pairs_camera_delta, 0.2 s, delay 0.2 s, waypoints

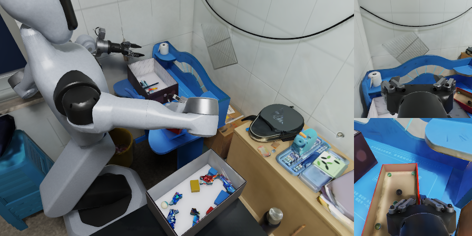R 63 9 1311, 29 11 95, 88 37 -31, 11. L -195 -374 1302, 91 0 40, 29 69 -66, 90. Camera 992, 0 -69 -73

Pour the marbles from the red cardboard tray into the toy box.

R: position x=+2 y=-1 z=+0 rotation rx=-0.4 ry=+0.4 rz=-0.2 grip=-11
